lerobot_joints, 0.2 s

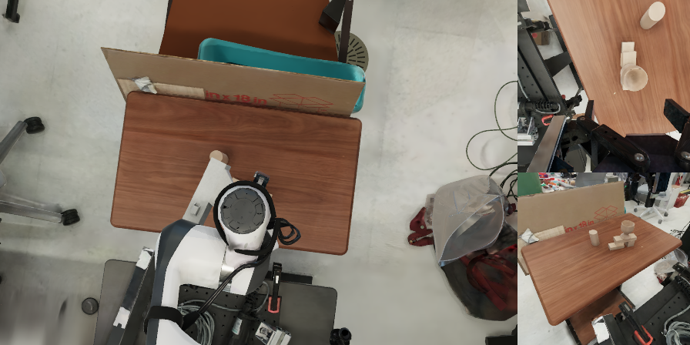R joints 14 3 -16 -131 0 134 103, 520 -21 190, 0 -1 -100, 97 -26 0, 88. Camera 546 -41 1333, 4 1 -100, 17 -99 0
{"j1.pos": 14.1, "j2.pos": 2.8, "j3.pos": -16.3, "j4.pos": -131.0, "j5.pos": 0.1, "j6.pos": 134.2, "j7.pos": 103.1, "grip.pos": 100}

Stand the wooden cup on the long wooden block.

{"j1.pos": 14.1, "j2.pos": 3.2, "j3.pos": -16.2, "j4.pos": -130.7, "j5.pos": 0.2, "j6.pos": 134.3, "j7.pos": 103.0, "grip.pos": 100}
